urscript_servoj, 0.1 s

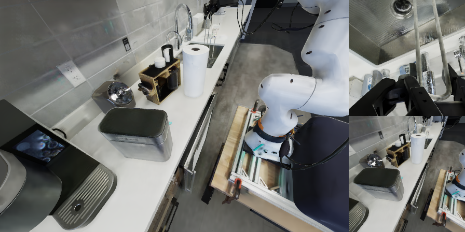R joints 93 -33 -126 -77 -23 131 -5, 570 -581 321, 46 -27 -84, 52 86 1, 34. Camera 189 489 539, 38 -52 -76, -85 -51 -8
servoj([1.6247, -0.5673, -2.2036, -1.3524, -0.3985, 2.2912, -0.0793])
rq_move(153)

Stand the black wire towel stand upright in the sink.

servoj([1.6956, -0.6274, -2.2549, -1.2974, -0.4522, 2.3438, -0.0249])
rq_move(255)
